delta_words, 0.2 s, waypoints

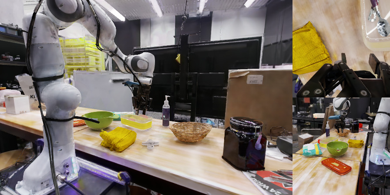R -33 218 881, -14 99 -9, 75 16 64, 48. Camera 340, 0 14 99, 100 0 0

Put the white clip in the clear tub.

R right 15 near 37 cw 8 tipright 3 open 4
